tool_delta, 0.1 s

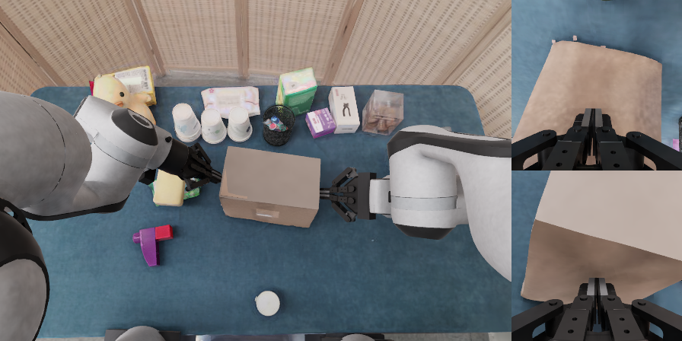R 177 738 226, -66 71 25, 3 -31 95, 1. L -93 740 269, 68 72 -12, -1 17 98, 1. Camera 848, 1 93 36, 100 -1 0

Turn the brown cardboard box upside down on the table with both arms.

R500501499500500500499 L502501498500500500499
